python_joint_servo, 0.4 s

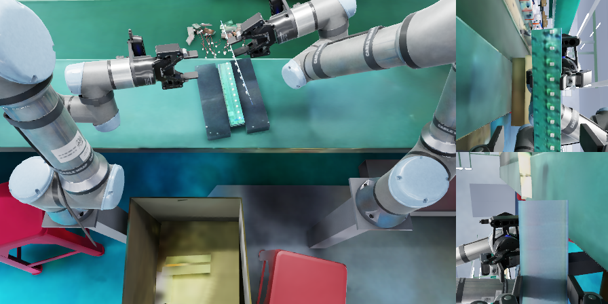R joints -49 -111 -120 20 149 63, 365 -26 287, -23 94 -26, 6 -25 -97, 47. L joints -92 -102 -150 49 17 -69, 306 75 282, 24 -96 -11, 3 -11 99, 77. Camera -240 -29 909, 42 2 -91, 1 -100 -2
right.servo_j([-0.851, -1.939, -2.092, 0.357, 2.601, 1.106])
right.gripper.move(0.047)
left.servo_j([-1.601, -1.773, -2.624, 0.861, 0.295, -1.197])
left.gripper.move(0.077)

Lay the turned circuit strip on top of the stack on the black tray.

right.servo_j([-0.832, -1.781, -2.052, -0.300, 2.366, 0.757])
right.gripper.move(0.007)
left.servo_j([-1.531, -1.280, -2.647, -0.148, 0.402, -0.545])
